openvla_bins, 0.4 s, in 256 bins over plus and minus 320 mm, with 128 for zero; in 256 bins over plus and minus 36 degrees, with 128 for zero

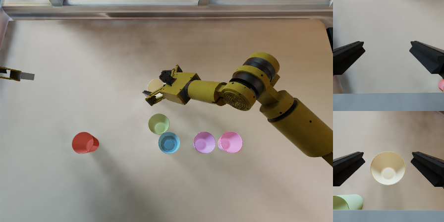R -47 -103 656, -49 -20 85, 64 -74 20, 90. L -507 -129 614, 9 -8 99, 97 23 -7, 89. Camera 703, -1 -26 -96

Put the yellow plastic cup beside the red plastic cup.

128 130 134 129 126 128 176 128 128 128 128 128 128 254
